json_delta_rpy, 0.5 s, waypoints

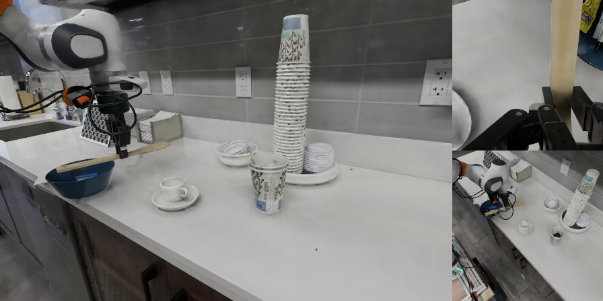R 488 70 113, -1 3 -100, 25 97 3, 23. Camera 143 -568 332, 75 58 -33, 60 -80 -5

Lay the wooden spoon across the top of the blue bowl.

{"arm": {"position": {"x": -55.3, "y": 84.0, "z": -3.2}, "rotation": {"roll": -1.3, "pitch": -0.8, "yaw": -0.8}, "grip": 0.00}}
